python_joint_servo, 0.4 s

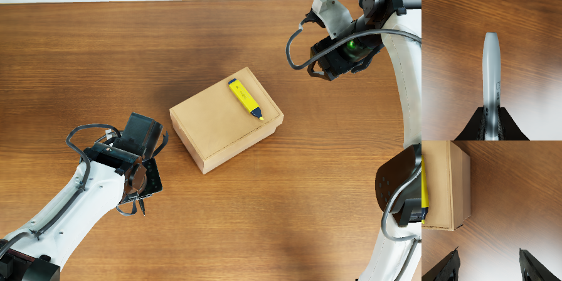R joints 1 123 125 -84 -16 -29, 444 -198 208, 14 28 -95, 50 -85 -17, 46. L joints -22 87 49 -44 -6 -36, 260 165 67, 16 4 -99, 28 -96 0, 10. Camera 30 33 916, 36 -2 -93, -3 -100 1
right.servo_j([0.025, 2.140, 2.180, -1.458, -0.272, -0.508])
right.gripper.move(0.046)
left.servo_j([-0.382, 1.525, 0.855, -0.759, -0.109, -0.635])
left.gripper.move(0.010)

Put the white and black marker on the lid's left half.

right.gripper.move(0.049)
left.servo_j([-0.518, 1.726, 1.351, -1.055, -0.140, -0.881])
left.gripper.move(0.000)
